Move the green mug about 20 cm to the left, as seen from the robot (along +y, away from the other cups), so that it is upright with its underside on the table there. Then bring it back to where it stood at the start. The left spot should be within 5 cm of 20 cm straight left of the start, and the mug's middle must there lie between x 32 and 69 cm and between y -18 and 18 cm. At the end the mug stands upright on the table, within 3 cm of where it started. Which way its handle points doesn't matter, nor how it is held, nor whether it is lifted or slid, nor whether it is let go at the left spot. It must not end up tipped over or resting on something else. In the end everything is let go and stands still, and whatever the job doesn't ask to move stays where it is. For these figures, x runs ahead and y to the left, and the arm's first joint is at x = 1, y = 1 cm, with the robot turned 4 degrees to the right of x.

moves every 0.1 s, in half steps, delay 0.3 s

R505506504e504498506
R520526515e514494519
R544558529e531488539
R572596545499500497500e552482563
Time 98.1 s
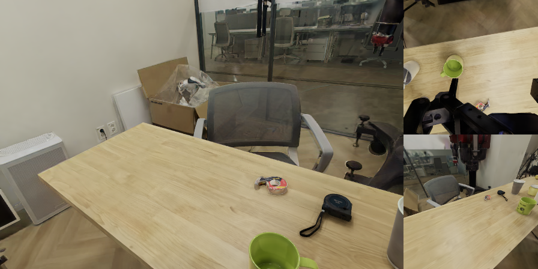C527 R488490308497600498431499573084e403426226

R596638555e574480587
R612674558499498497500e594482607
R618704554497498497500e612490621
R613724545e626502624
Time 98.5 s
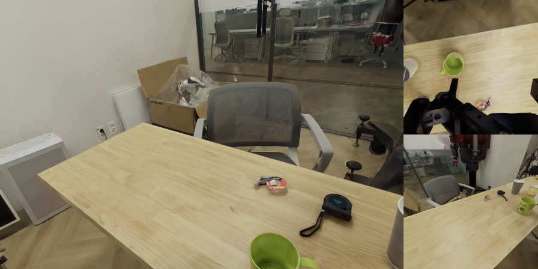C527 R493498311497600498432499573084e407424231

R603738534499496497500e633516623
R588742522e636530615
R570736508503496497500e634542604
R554722496e627552590
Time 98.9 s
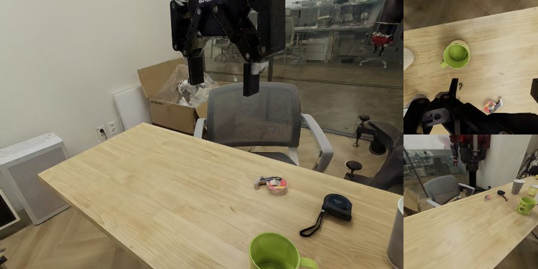C527 R508527319499600498432501573084e422423246

R537700489e614556574
R523668486505496498500e599554559
R514630488505496498500e578546541
R507584494505496498500e551532523
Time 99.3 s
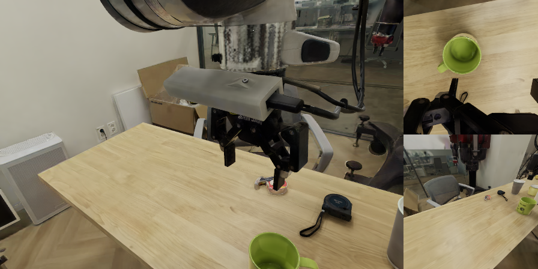C527 R517559319499600497432501573084e439427260

R506542500e526518511
R507510503
R507494505
R507490505
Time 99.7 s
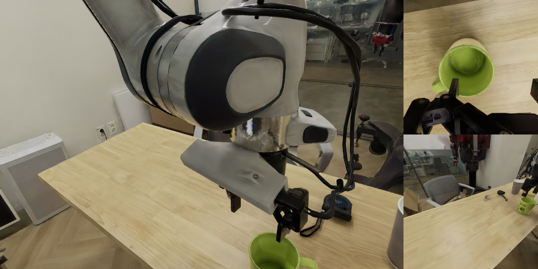C527 R519583316498600498431500573084e453435269

R507490505
R507490505
R506490502
R502492501
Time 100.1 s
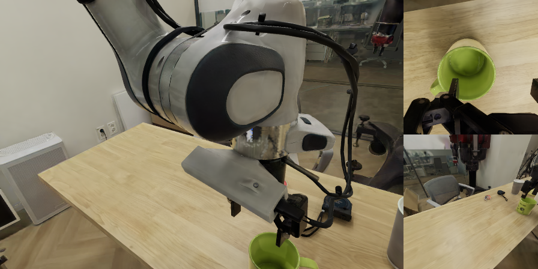C527 R519585316499600498431500572084e454436270

R500492500
R498494499
R496498498
R494500498
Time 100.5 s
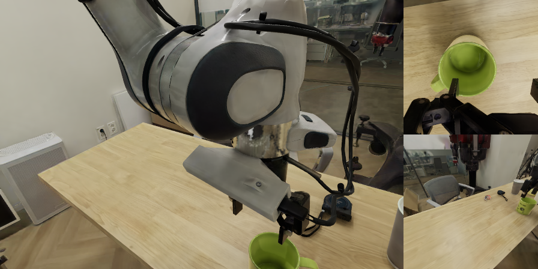C527 R520584317500600500430500572084e454436269

R494502498
R494502498
R496500498
hold
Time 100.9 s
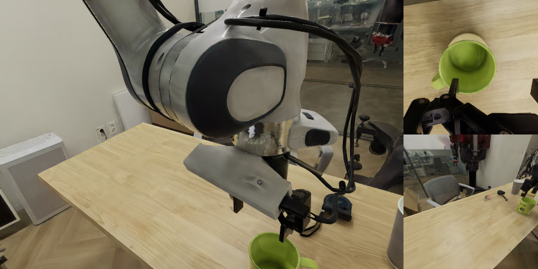C527 R520584317500600500430500572084e454436269

hold
hold
R497524501500502500460
R494548504500500500460
R495572507500500500460
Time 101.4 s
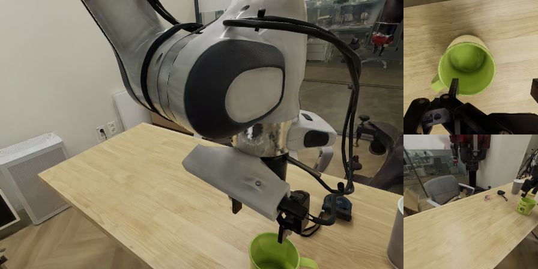C527 R520584317500600500430500572084e454436269

R497592507500500500465
R502594510500502500473
R505588509498502499482
R509568510498502499490
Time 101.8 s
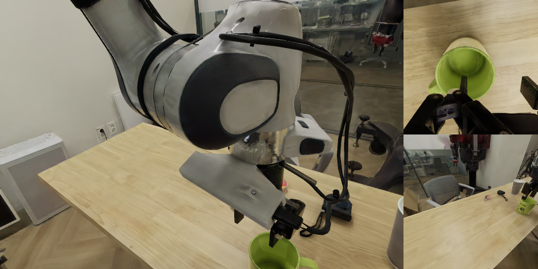C527 R519587316500600500430500572060e455437270

R514548512
R518532514
R518522514
R516518513498502499462
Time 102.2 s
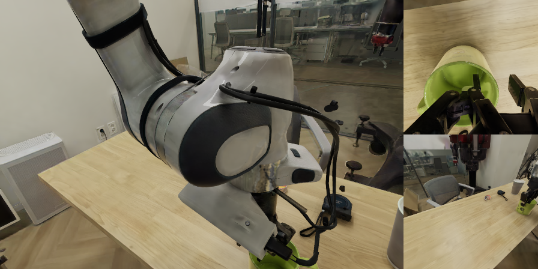C527 R517597316499600500430499572037e460442273

R515518511498502499462
R513518510498502499464
R510518508498502499473
R507502505498502499482
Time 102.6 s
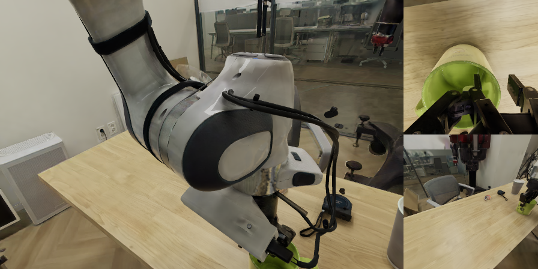C527 R517599316499600501430499572035e461443274

R506486502498500499490
R499460497497500501493
R498438495497500501493
R496440494497500501493
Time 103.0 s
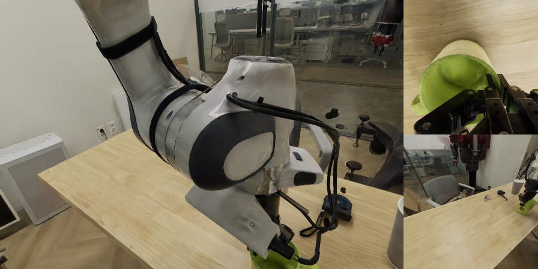C527 R519600318500600501431500572006e462444276

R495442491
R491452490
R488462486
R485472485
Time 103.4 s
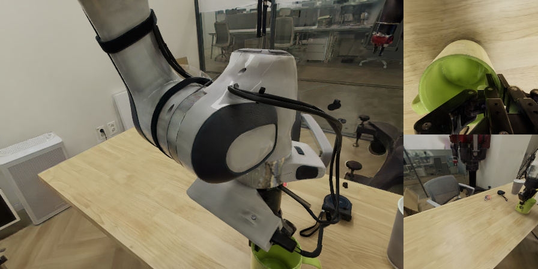C527 R520597319501600501431500572006e461443275

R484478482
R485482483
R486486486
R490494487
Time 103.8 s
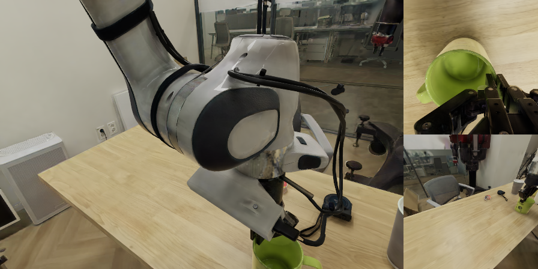C527 R521594320501600501431500572006e460442274

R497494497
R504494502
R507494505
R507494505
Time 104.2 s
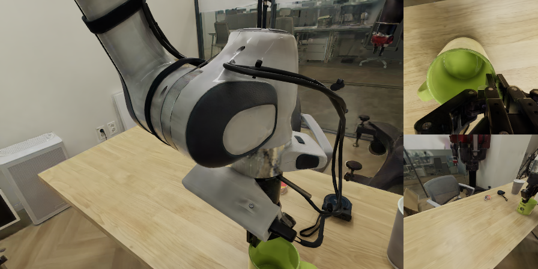C527 R518593317499600499431500572006e458440273

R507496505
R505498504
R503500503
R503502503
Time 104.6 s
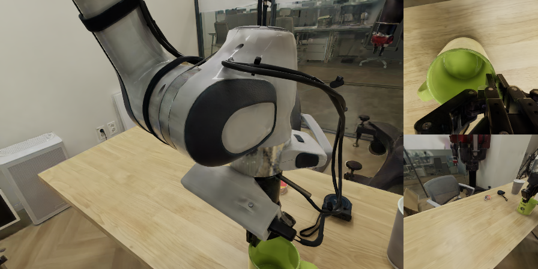C527 R518592317500600499431500572006e458440273

R503502503
R503502503
R503502503
R503502503
R503502503
R501502503
R502504501
hold
R500504500
R500510500
R500516500
R500516500
R502516501
R503512503502500501522
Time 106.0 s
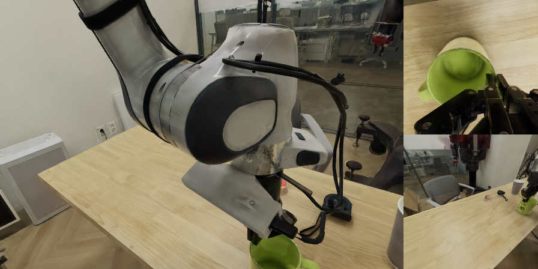C527 R519591317500600500431500572006e458440272

R505510504503500499522
R505508504503500499522
R502510501502500501514
R500512500500500500506
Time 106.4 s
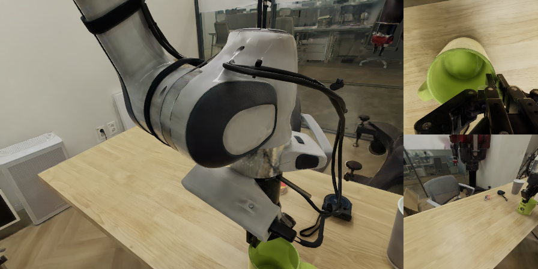C527 R518593317499600499431500572006e458440273

R500512500
R499510502
R501506503
R501502503
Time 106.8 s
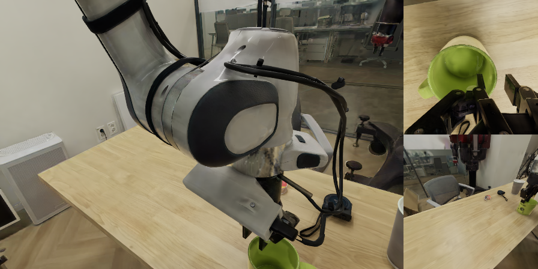C527 R519592317500600499431500572028e458440273

hold
hold
hold
R500512500
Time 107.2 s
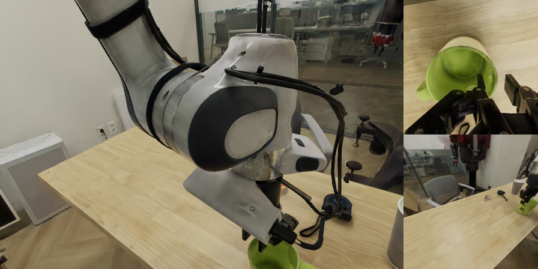C527 R519594318499600499431500572028e459441274

R500526500
R498538499
R500544500
R500538500
R502528501
R504516500500500500471
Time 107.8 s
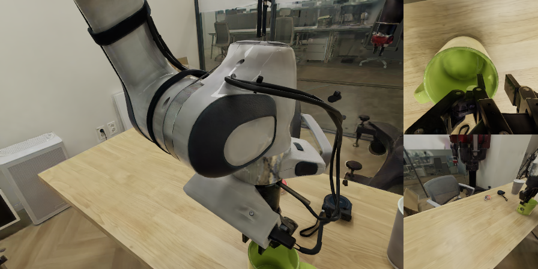C527 R519596318500600500431500572028e460442274

R504506500500500500471
R503502499500500500474
R503500499500500500483
R501500498500500500491
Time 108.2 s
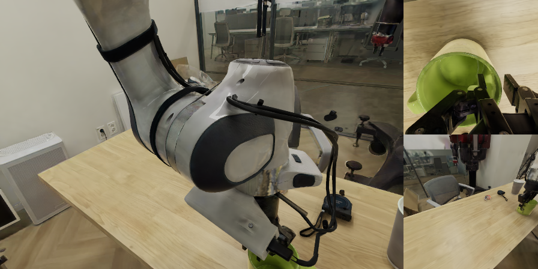C527 R519601318500600500431500572021e463445276

R501500498500500500492
R501500498500500500492
R501500498500500500492
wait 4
R501488498
R501476498
R498452499
R498430499
R494432500500498500493
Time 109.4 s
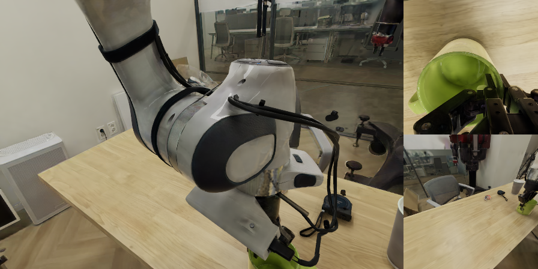C527 R519601318500600500431500572007e463445276

R490440498499498502493
R485454494498498504493
R480468490
R480474490
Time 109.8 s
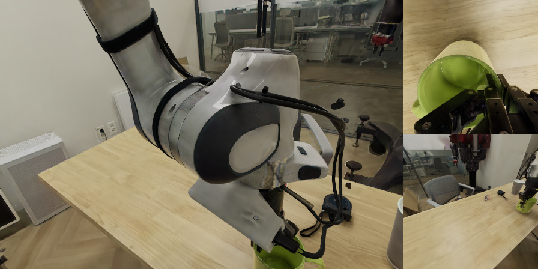C527 R521598318501600501431500573006e462444275

R480474490
R485474494
R489478495
R494486498
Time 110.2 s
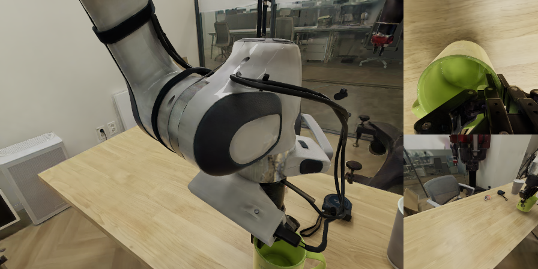C527 R521595318500600500431500573006e460442274

R496496498
R499502502
R501506503
R503508503
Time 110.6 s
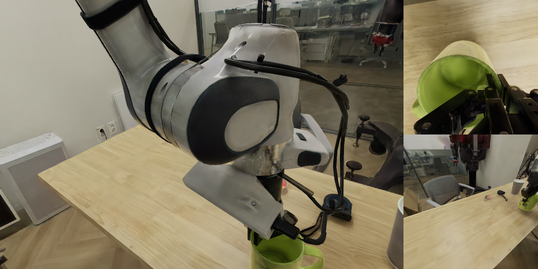C527 R519591317500600500431500572006e458440272

R503506503
R503506503
R505506504
R505506504
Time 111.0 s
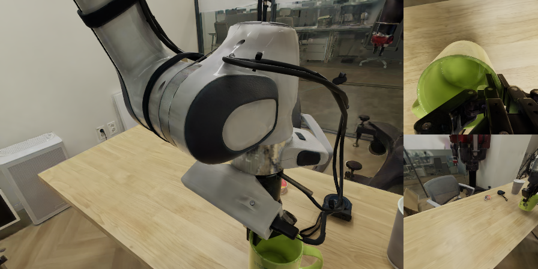C527 R519591317499600500431500572006e457439272

R505506504
R505506504
R505506504
R507504505
R507502505
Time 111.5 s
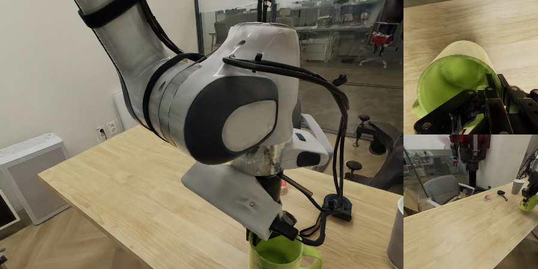C527 R518591317499600500431499572006e458439272

R505500504
hold
hold
hold
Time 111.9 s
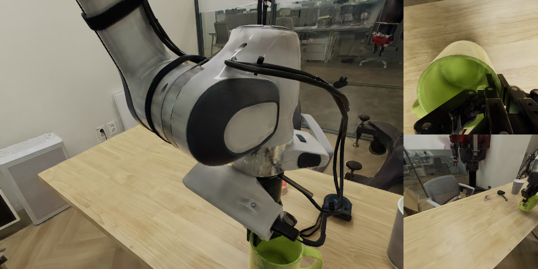C527 R519592317499600500431499572006e458440272

hold
R478500512
R457498525
R434498539
R415496549
R407494550
R406490548
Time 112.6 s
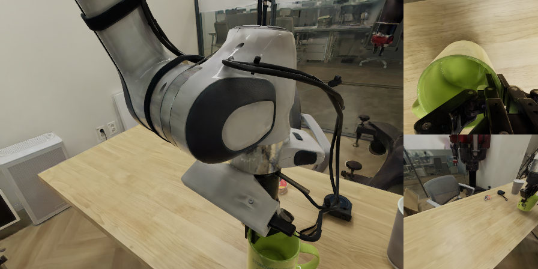C527 R517592320499600500430499571006e457440273

R409486542500504496493
R410482538500504496493
R434482522500504496493
R434484522500504494493
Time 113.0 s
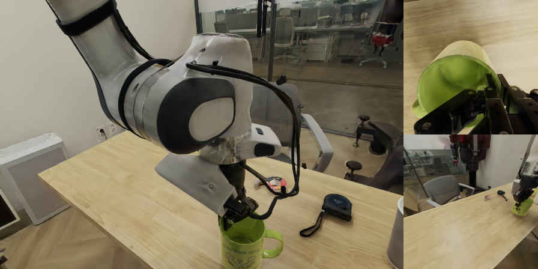C527 R505594329498600500429499571006e454440277

R434488524502504494493
R425492529500504496493
R420500530
R428506528
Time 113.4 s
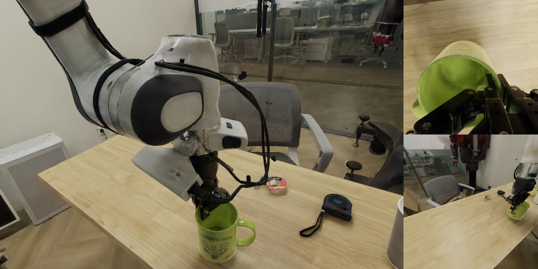C527 R495593335498600499430499571006e450439280

R441510523
R457512515
R471518507
R481522503
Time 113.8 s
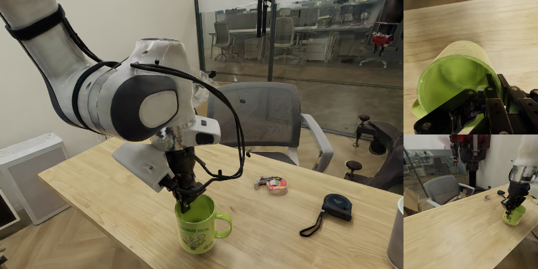C527 R483594342498600499430499571006e446439283

R487524499
R490524498
R492518499
R496516498
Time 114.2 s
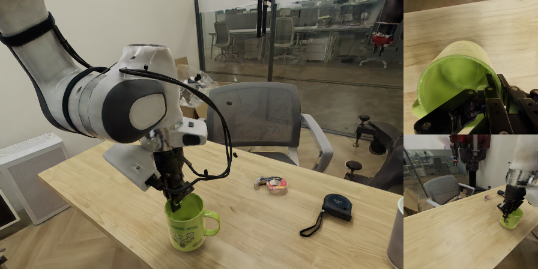C527 R478596345498600499430499571006e445440285

R498516499
R501518498
R503516499
R504512500
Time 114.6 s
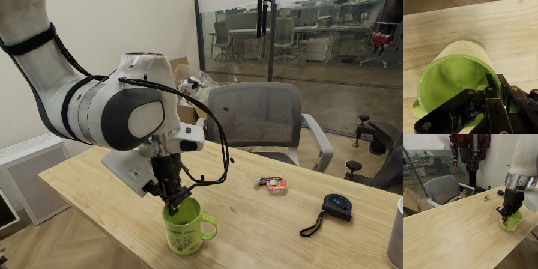C527 R476599345498600499430499572006e445441287

R504508500
R504508500
R504508500
R504508500
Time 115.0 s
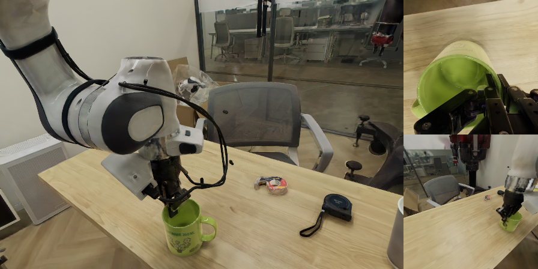C527 R476600345498600499430499572006e446442288

R503508497
R503508497
R502506496
R502506496
R500506496
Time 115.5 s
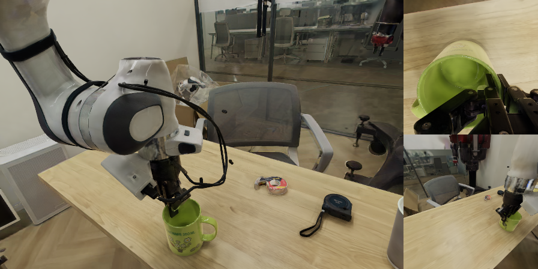C527 R476601345499600499431500572006e446442288

R500506496
R500506496
R500506496
R502488494
R506470492
R527452477
R549436462
R569432449
R577432439
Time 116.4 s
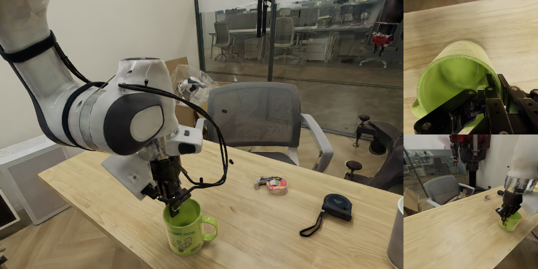C527 R477601345500600500431500572006e446442288

R572438437
R567448437
R562456439
R561460441
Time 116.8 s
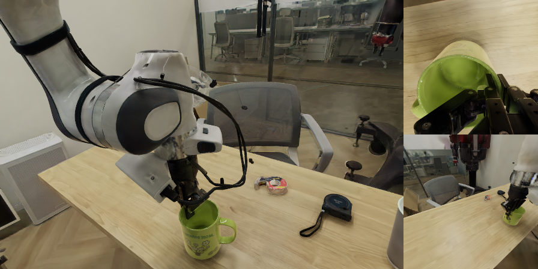C527 R488597339501600500432501573006e449441284

R565466443
R570468447
R568470452
R563482459
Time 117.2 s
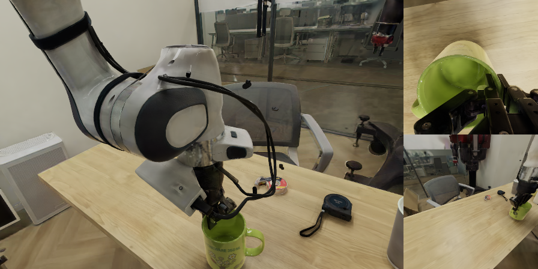C527 R500596330502600500432501573006e452440280

R555492467500498504493
R546498474502498505493
R533500483502498505493
R525502493502498505493
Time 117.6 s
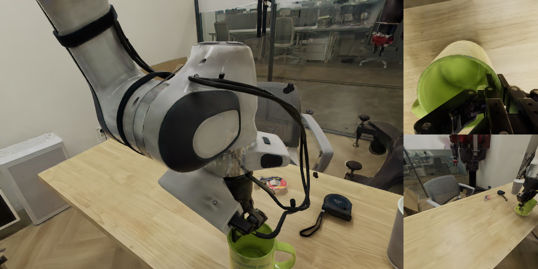C527 R511595322502600499432502573006e456440276

R517502501
R513500505
R512498507
R511492509
